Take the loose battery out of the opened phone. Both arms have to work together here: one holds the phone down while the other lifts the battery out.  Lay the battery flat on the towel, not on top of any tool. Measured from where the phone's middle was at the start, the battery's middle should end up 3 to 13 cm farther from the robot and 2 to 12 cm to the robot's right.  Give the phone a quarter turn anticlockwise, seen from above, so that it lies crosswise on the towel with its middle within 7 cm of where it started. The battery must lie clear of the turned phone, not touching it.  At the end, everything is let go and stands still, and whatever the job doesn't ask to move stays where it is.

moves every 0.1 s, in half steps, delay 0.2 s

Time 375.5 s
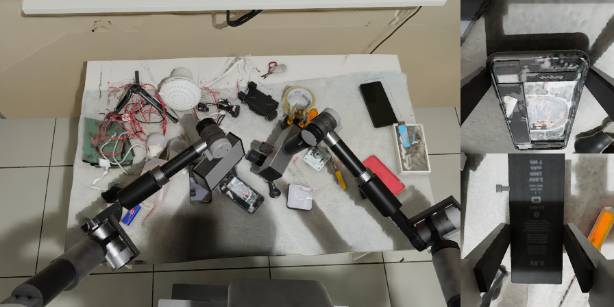C567 R532798368473595514547501588037e619748304 L505804352518597487563499577067e426752305

R486508516500490500490e472502498 L497502492500486500490e487506494
R486512516500492500490e469506495 L497500492500486500490e487506494
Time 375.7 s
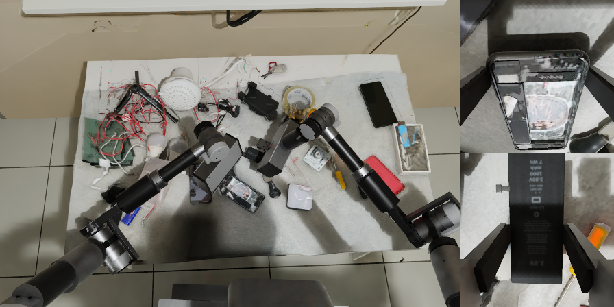C567 R531798370472595513544501590037e618747305 L504804351519597488559499581067e426753304

R483512512499492502490 L496500494500486500490
R486510511500492500490 L499502493500488500490
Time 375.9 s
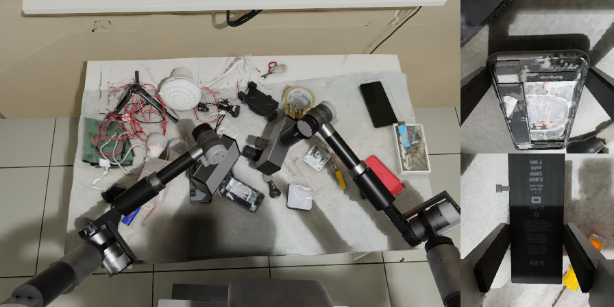C567 R529799373472595511539501592037e615746305 L504804350519597489553499585067e424755303

R489510510500494500490 L498502495500490500490
R490510508500494500490 L497500497500490500490
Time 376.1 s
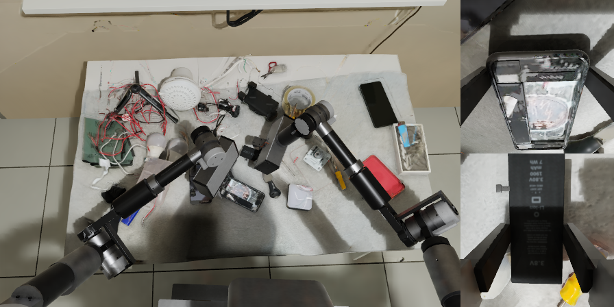C567 R527801374471595510536501593037e612746305 L504804349520597490548499588067e424756302

R496506505e484506493
R493502506e480508491 L499502497500494500490
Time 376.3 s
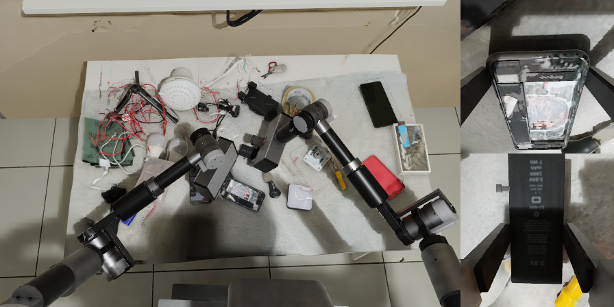C567 R526802375471595510534501594037e611745306 L504804349521597491545499589067e424756300

R489504506499496502490 L499502497500492500490
R491506505 L498504495498492499490
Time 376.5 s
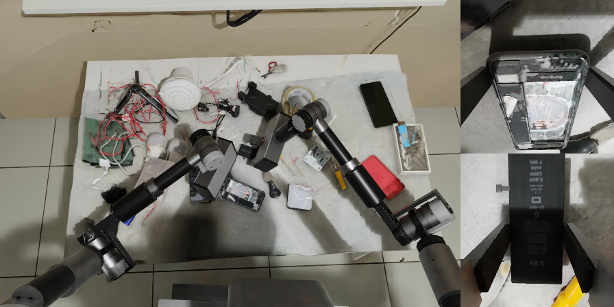C567 R526802376471595509532500595037e609746306 L504804349521597491543499590067e423757300

R493506506500498500490 L498504495500492500490
R493504506 L499502497500494500490e491500500
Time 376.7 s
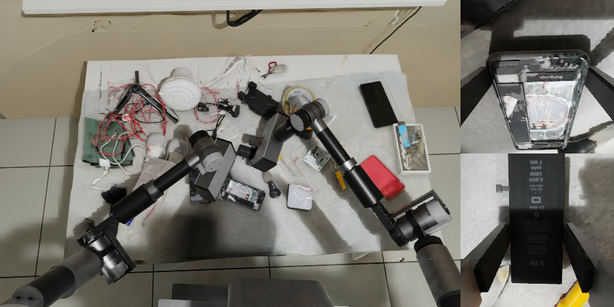C567 R525804376471595509531501595037e607746305 L504804348522597492540499592067e423758299

R494504504500496500490 L499502497500494500490e492498503
R494504504e484504493 L496502498499494502490
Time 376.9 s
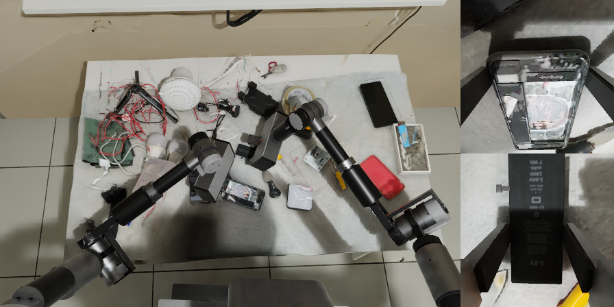C567 R524804377470595509530501595037e606745306 L503805348522597492537499593067e423758298

R496504505e482506492 L499502497500496500490
R493502501 L500502500500496500490
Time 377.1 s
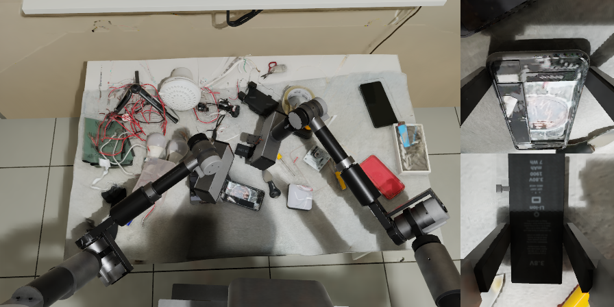C567 R524804378470595508529501596037e605745306 L503805347522597493535499594067e422758298

R495502502500498500490 L499502497500496500490
R497502503
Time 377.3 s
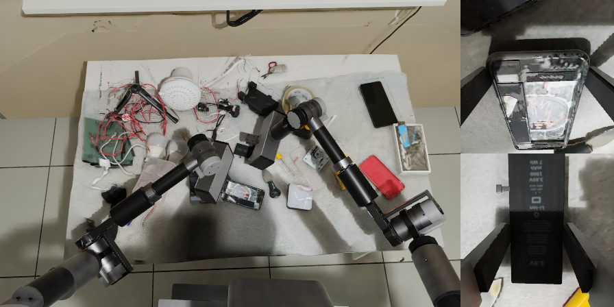C567 R523805378470595508529501596037e603745305 L503805347522597493533499594067e422759298

R497502503 L498502499500496500490
R497502503500498500490
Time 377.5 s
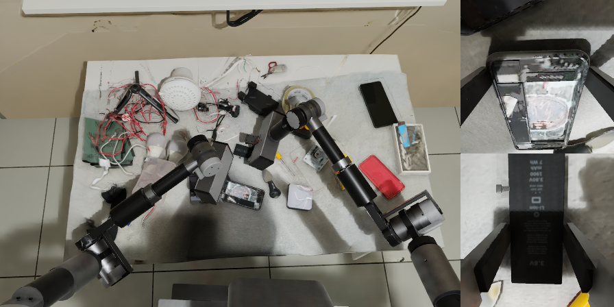C567 R523805378470595508528501596037e603745305 L503805347522597494532499595067e422759297

hold
R499502502e491506491 L500502500
